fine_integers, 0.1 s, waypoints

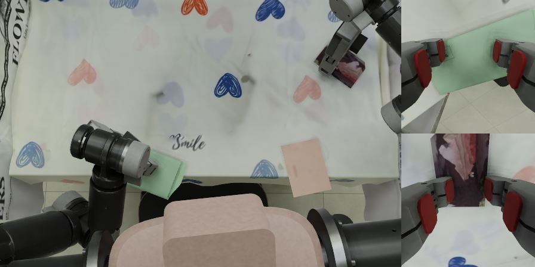R 477 -398 12, -5 -6 -100, -71 71 0, 58. L 269 164 22, 9 -9 -99, -75 -67 -1, 90. Camera 81 16 1173, 19 -2 -98, -11 -99 0
47663,-39805,1194,11778,-28376,499,5804,26929,16444,2157,28221,-12642,1770,8971

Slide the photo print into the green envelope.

46550,-37900,1161,11974,-28226,491,5830,26950,16348,2163,28219,-12649,1775,8998
